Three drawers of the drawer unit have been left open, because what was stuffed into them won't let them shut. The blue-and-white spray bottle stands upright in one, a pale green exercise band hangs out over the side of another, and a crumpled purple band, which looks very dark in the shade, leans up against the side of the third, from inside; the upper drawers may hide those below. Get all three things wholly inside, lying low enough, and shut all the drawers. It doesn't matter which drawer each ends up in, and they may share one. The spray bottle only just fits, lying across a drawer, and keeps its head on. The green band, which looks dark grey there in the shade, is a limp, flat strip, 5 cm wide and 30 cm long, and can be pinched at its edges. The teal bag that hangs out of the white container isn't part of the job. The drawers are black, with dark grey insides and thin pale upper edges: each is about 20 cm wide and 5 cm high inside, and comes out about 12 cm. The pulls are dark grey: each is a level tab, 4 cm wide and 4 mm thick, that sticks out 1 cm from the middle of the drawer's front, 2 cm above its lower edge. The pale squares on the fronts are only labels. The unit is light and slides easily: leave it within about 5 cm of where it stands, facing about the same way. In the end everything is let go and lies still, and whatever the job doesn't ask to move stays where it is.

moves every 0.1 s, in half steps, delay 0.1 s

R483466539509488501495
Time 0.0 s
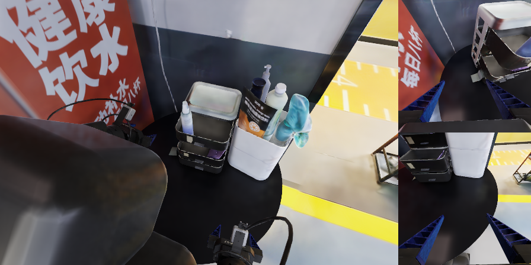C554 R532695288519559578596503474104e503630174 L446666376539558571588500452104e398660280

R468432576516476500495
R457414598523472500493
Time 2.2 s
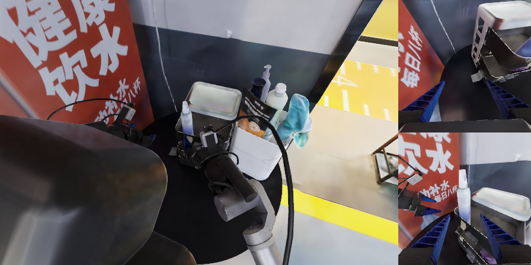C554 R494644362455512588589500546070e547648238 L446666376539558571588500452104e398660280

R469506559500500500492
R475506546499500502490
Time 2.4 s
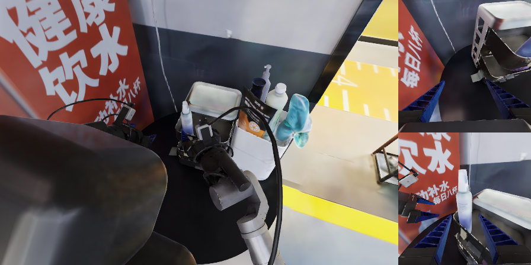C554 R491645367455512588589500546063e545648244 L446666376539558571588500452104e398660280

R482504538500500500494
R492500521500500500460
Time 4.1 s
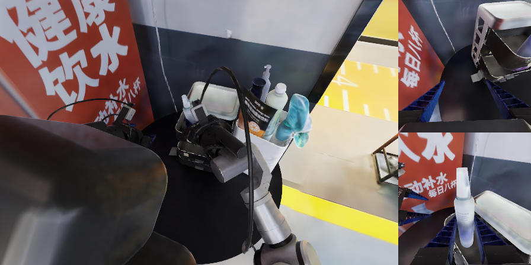C554 R493642375453535581582483555039e552634262 L446666376539558571588500452104e398660280

R524502519481484454490
R525508517481486454490
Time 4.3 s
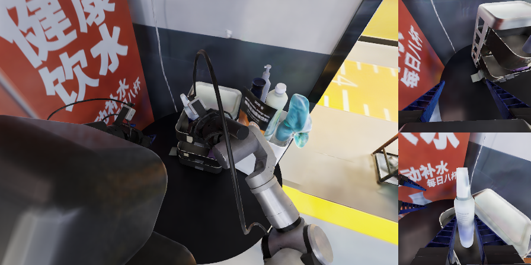C554 R496643377455549575574474562039e554626269 L446666376539558571588500452104e398660280

R526512515480486455490
R525518513477486456490
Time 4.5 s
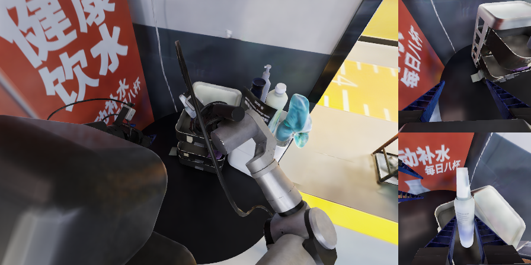C554 R498645378460561569566467568039e554619275 L446666376539558571588500452104e398660280

R523524512475488457490
R517526510475490457490
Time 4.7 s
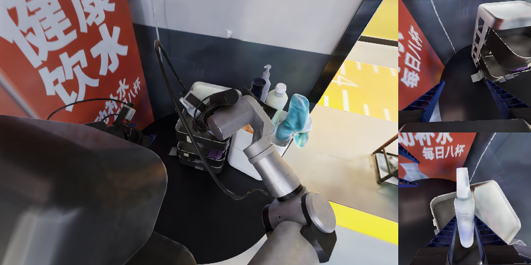C554 R501648379468573560557464574039e550612282 L446666376539558571588500452104e398660280

R515530507475492457490
R512534503474492458490
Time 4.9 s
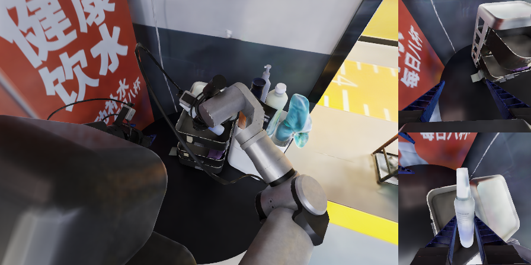C554 R502652379478583552549463579039e545607288 L446666376539558571588500452104e398660280

R513536501472492457490
R516536500472492457490
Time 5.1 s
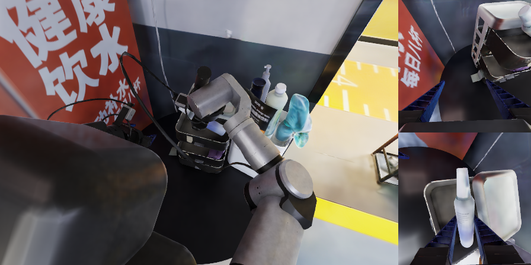C554 R504656379490590542540465584039e536602293 L446666376539558571588500452104e398660280

R511518502485496475490
R505504503495502492490
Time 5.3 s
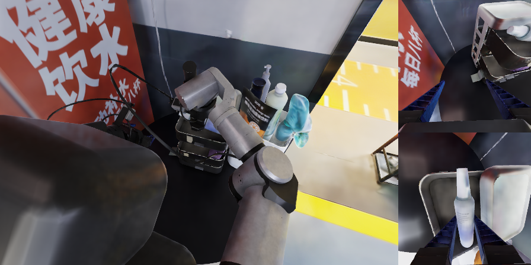C554 R504658378499593536535467588039e531600296 L446666376539558571588500452104e398660280

R505498503
hold
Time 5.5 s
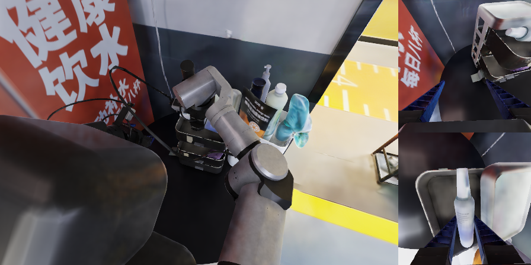C554 R505658379500594535536467587039e529599297 L446666376539558571588500452104e398660280

hold
hold
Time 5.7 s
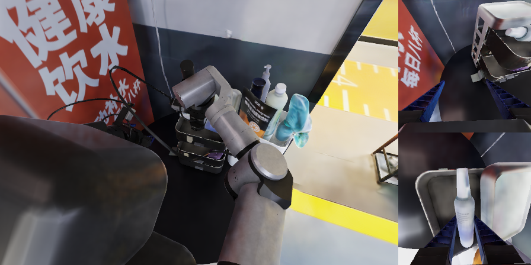C554 R505658379500594535536467587039e529599297 L446666376539558571588500452104e398660280

R505508499500498496490
R514516497500498493490
R514522497496498484490
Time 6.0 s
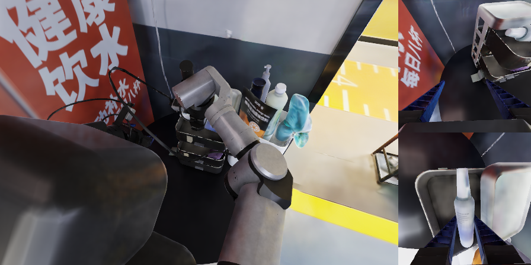C554 R505659379501593536534466588039e528600297 L446666376539558571588500452104e398660280

R512524496493500477490
R507522497493500477490
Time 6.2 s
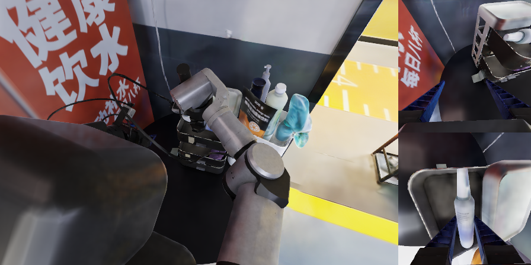C554 R507662378509594533531466589039e525600297 L446666376539558571588500452104e398660280

R507518500495500478490
R505518499494502482490
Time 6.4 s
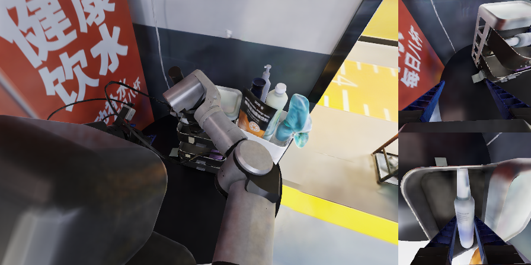C554 R507664378516594532528465589039e521599299 L446666376539558571588500452104e398660280

R503520499497502486490
R504512500498500492514
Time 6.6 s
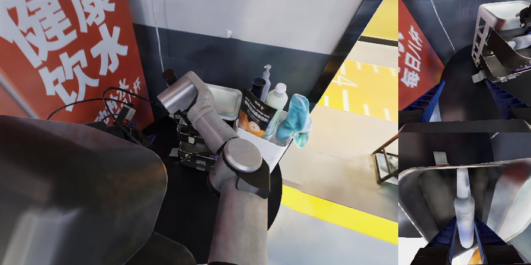C554 R507666378521593530527465590039e517600299 L446666376539558571588500452104e398660280

R503504499499500497512
R502498501500500500509
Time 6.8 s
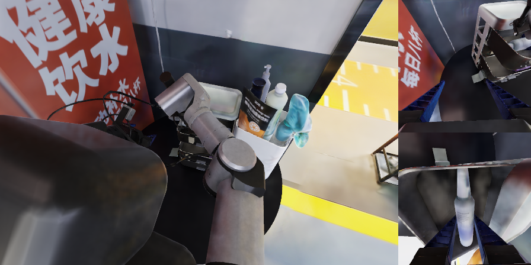C554 R507666378522593530526465590049e516600299 L446666376539558571588500452104e398660280

hold
hold
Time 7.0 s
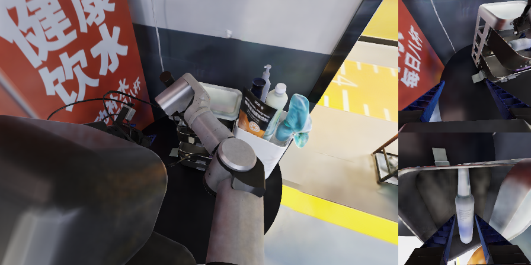C554 R507666378522593530526465590049e516600299 L446666376539558571588500452104e398660280

hold
hold
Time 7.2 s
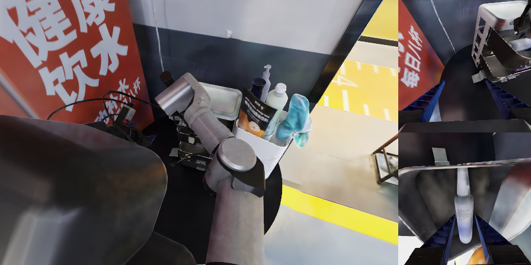C554 R507666378522593530526465590049e516600299 L446666376539558571588500452104e398660280

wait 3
R495468492506504506500
R490436485510506511500
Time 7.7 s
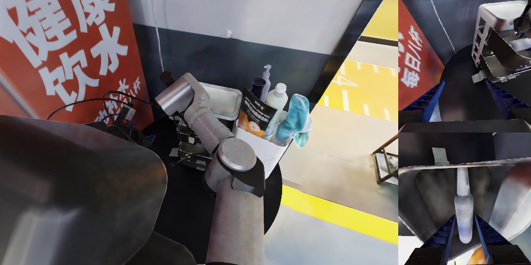C554 R508664377521593530528464589049e519599299 L446666376539558571588500452104e398660280

R484428476515504514495
R477438468517506515495
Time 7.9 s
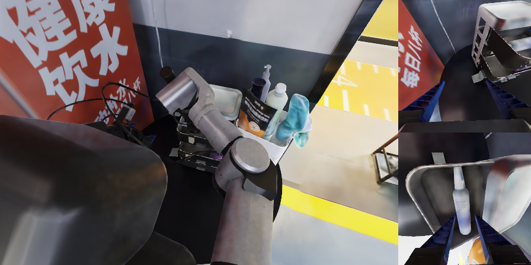C554 R506656375517592535533461586048e525598298 L446666376539558571588500452104e398660280

R479462445523508521480
R478480428528508524482e605514454
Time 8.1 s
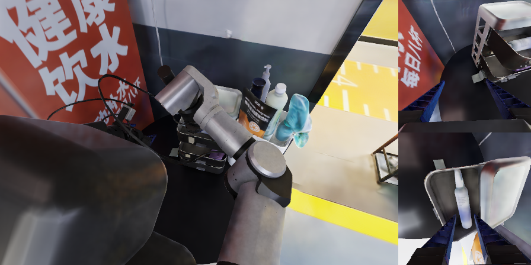C554 R504651371512590542539457581038e534599295 L446666376539558571588500452104e398660280

R481496416528510524472e604516444
R477500414529508525480
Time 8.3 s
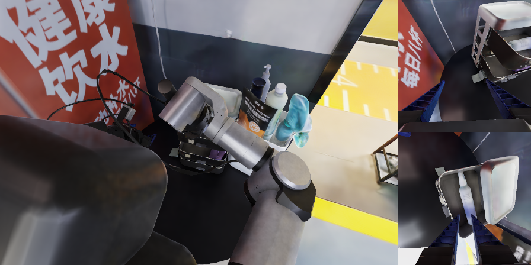C554 R503650363507586551548452574020e544601289 L446666376539558571588500452104e398660280

R480526432526506523481
R486544454523506521491
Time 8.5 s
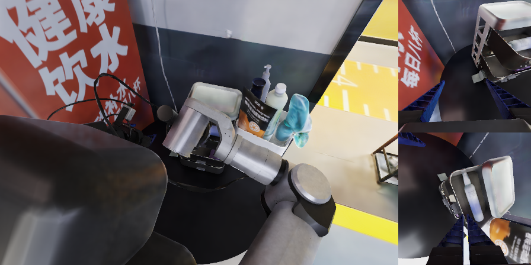C554 R502651356502580560554449567001e551605284 L446666376539558571588500452104e398660280

R495554485516506516500
R504556509511504513500
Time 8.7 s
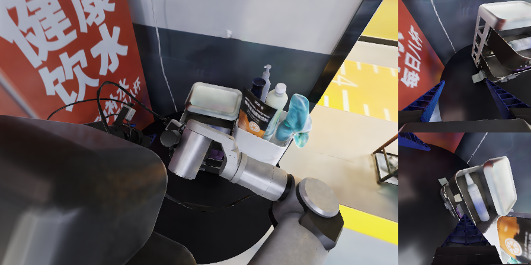C554 R501657354498576565559448562000e554611279 L446666376539558571588500452104e398660280

R511536539505504508500
R519518558
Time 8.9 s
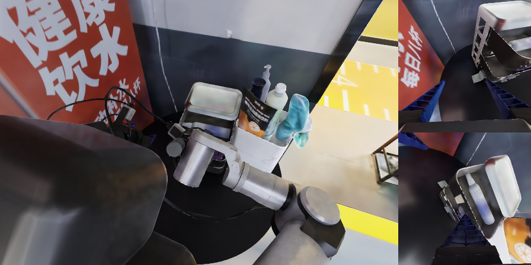C554 R502661358497575566561449560000e554613278 L446666376539558571588500452104e398660280

R519502572
R522498576
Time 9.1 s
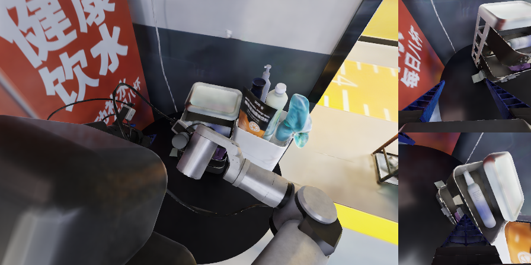C554 R504661365497575566561449560000e553613279 L446666376539558571588500452104e398660280

R523498574
R523498574
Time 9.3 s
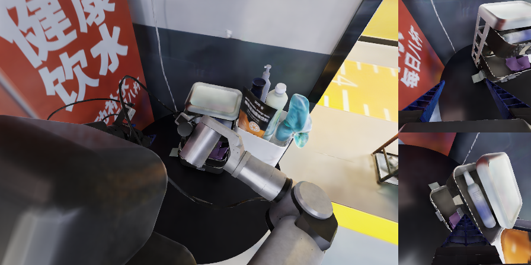C554 R506661372497575566561449561000e551612282 L446666376539558571588500452104e398660280

R521498566
R517498557
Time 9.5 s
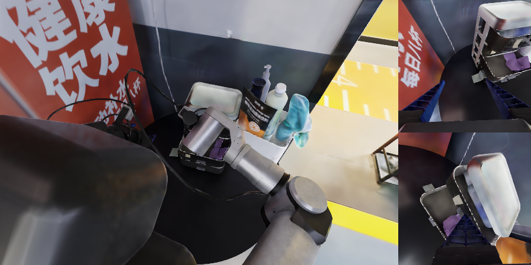C554 R508661379497575566561449560000e549611284 L446666376539558571588500452104e398660280

R513500545
R510500538
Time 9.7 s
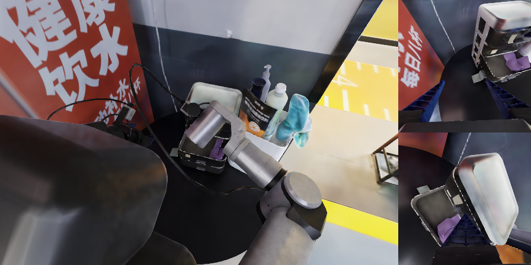C554 R510661384497575566561449560000e546610286 L446666376539558571588500452104e398660280

R505500522
R502498508
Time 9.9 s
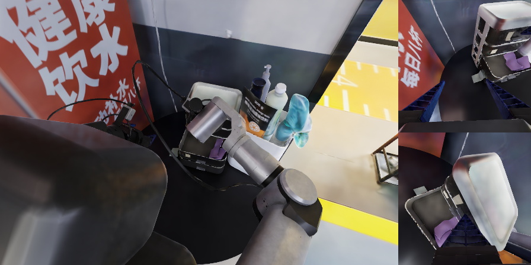C554 R510662387497575566562449560000e545610287 L446666376539558571588500452104e398660280

hold
hold
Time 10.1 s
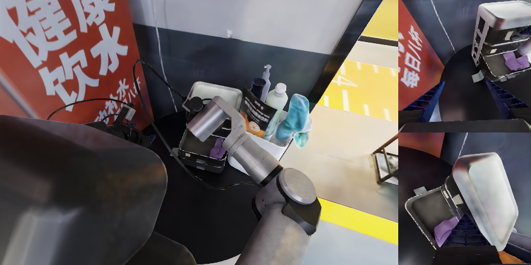C554 R510662387497575566562449560000e545610287 L446666376539558571588500452104e398660280

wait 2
R512510468497498489500
R526522434490496478500
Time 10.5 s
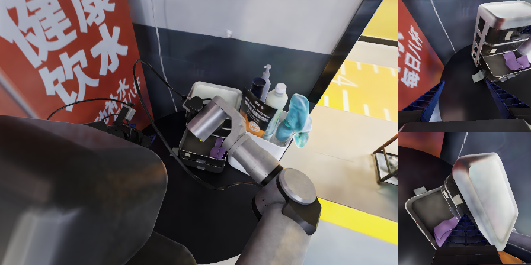C554 R511661385499575566560447560000e546610286 L446666376539558571588500452104e398660280

R542544423481492465500
R553548436477490456500
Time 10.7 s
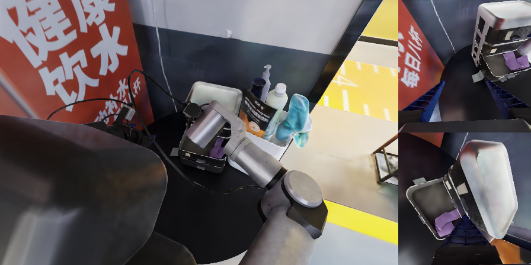C554 R516665377506579562553445565000e548609285 L446666376539558571588500452104e398660280

R564550445475492452500
R566550449475492452500
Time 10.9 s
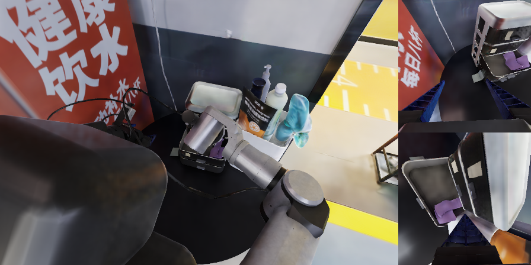C554 R522670372519581555541443571000e548609285 L446666376539558571588500452104e398660280

R560556459478492459500
R553560466481494465500
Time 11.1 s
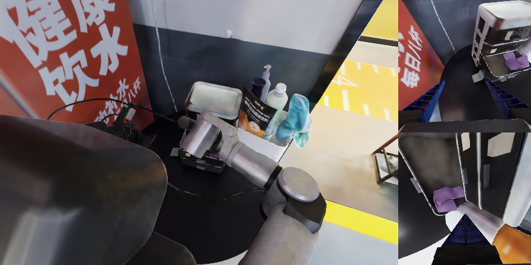C554 R529675368530582550529443577000e546609286 L446666376539558571588500452104e398660280

R537566481487496478500
R527572490493498489500
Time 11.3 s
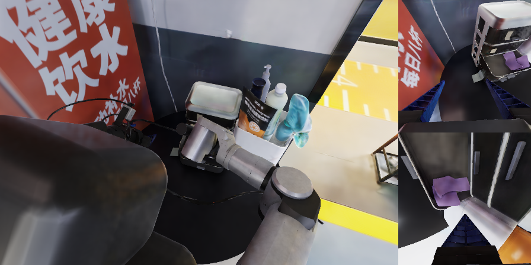C554 R533681366536581547523444579000e545611286 L446666376539558571588500452104e398660280

R515548495e492532493
R504520493e497518493
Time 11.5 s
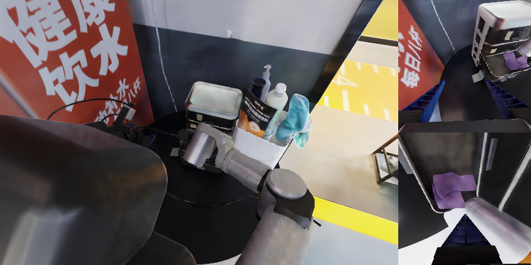C554 R535686366538580546521444580000e544613286 L446666376539558571588500452104e398660280

R499504495
R500502496
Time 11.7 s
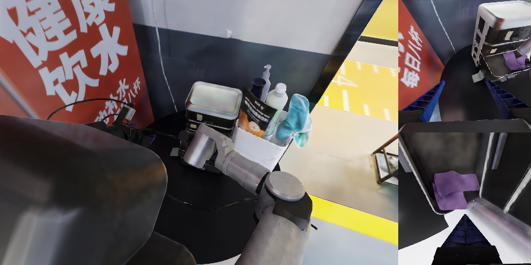C554 R535686366538581546522444580000e544614286 L446666376539558571588500452104e398660280

R499502497
R499504497
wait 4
R496510502499502502500
R492518505
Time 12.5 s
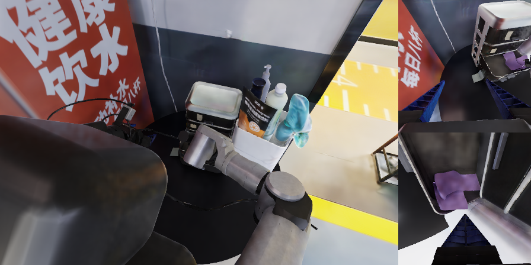C554 R535687366538581545522445580000e543615286 L446666376539558571588500452104e398660280

R479514508
R470508510
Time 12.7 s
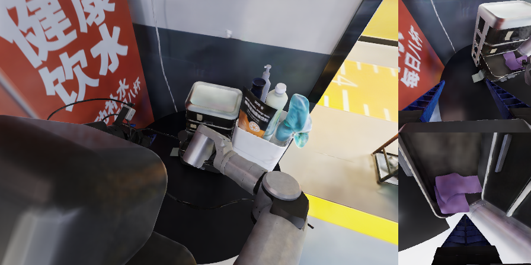C554 R533689366537581545523445580000e541616287 L446666376539558571588500452104e398660280

R467506513
R468508511
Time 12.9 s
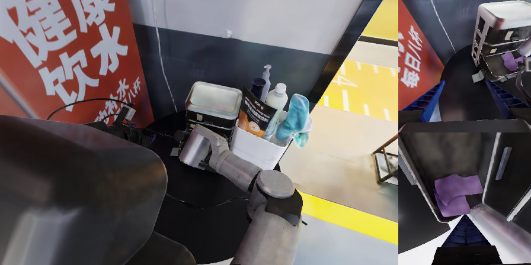C554 R529690367537581545523445580000e538616288 L446666376539558571588500452104e398660280

R473512510
R475516511
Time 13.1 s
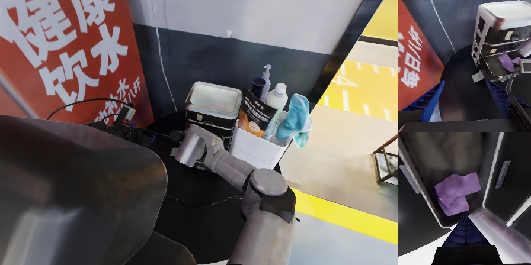C554 R526691368537581545523445581000e535617289 L446666376539558571588500452104e398660280

R479518511
R480518509
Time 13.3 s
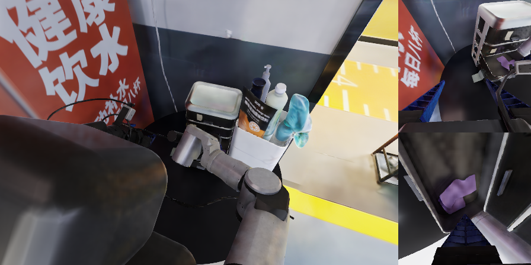C554 R524693369537581545523445581000e532618290 L446666376539558571588500452104e398660280

R483518509
R483518509
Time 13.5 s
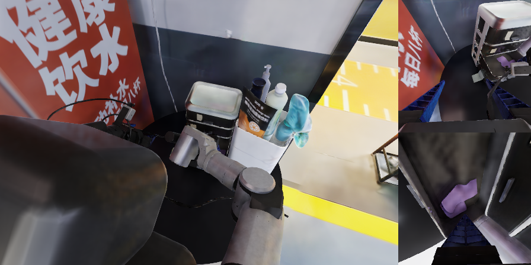C554 R522695370537581545523445580000e530619290 L446666376539558571588500452104e398660280

R491512504
R499504502
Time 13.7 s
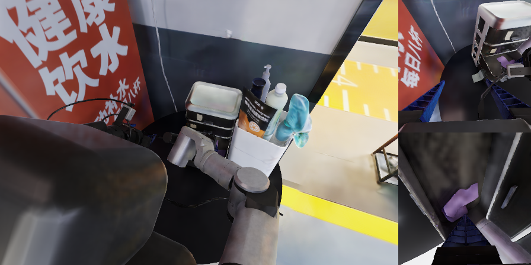C554 R521696370537581545523445580000e528620291 L446666376539558571588500452104e398660280

hold
hold
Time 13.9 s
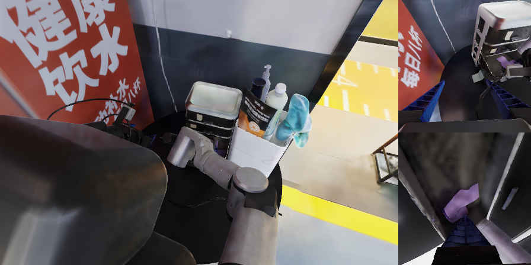C554 R521696370537581545523445580000e528620291 L446666376539558571588500452104e398660280

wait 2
R486466492505502508500
R472434481512504514500
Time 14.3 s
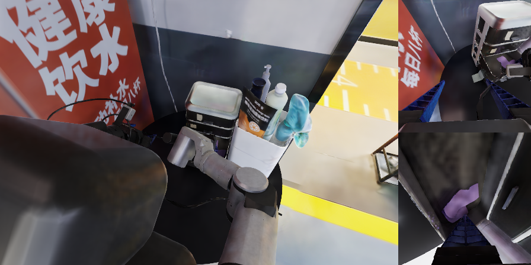C554 R520695369537581545525445580000e530619290 L446666376539558571588500452104e398660280

R456434469522506522500
R445452460527506525500
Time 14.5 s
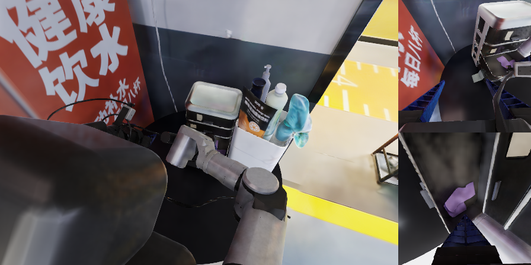C554 R516687367532580551532441574000e535618289 L446666376539558571588500452104e398660280

R437480441526508530500
R432492435530508532500
